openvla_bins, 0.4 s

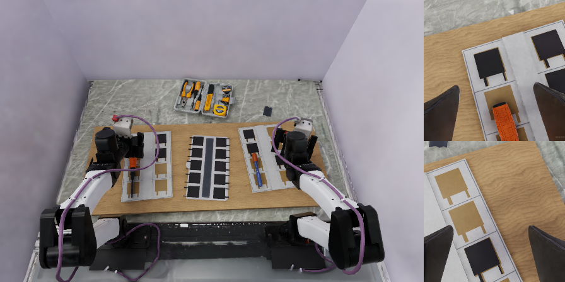R 307 12 996, 27 -48 83, 96 23 -18, 88. L -313 6 990, 8 -49 87, 99 15 -1, 88. Camera 964, 2 -50 -86

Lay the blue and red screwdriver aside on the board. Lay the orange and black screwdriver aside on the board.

102 146 117 90 117 123 255 127 138 121 90 124 122 255
